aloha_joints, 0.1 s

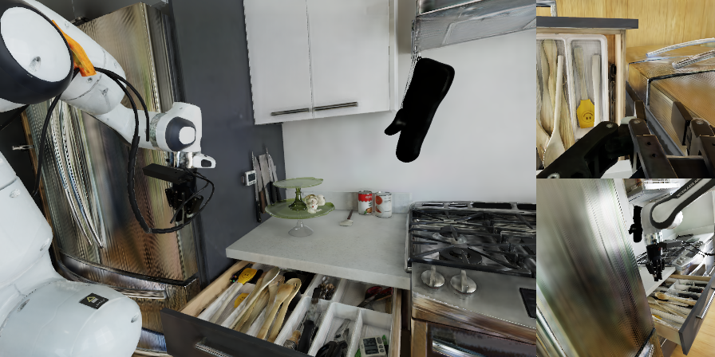R joints 8 -18 10 -130 15 115 12, 435 197 215, -4 19 -98, 2 98 19, 26. Camera -137 -413 454, 87 46 -17, 45 -89 -9
[0.142, -0.306, 0.172, -2.263, 0.256, 2.004, 0.207, 0.31]

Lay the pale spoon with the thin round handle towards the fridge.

[0.116, -0.373, 0.165, -2.432, 0.227, 2.214, 0.175, 0.27]
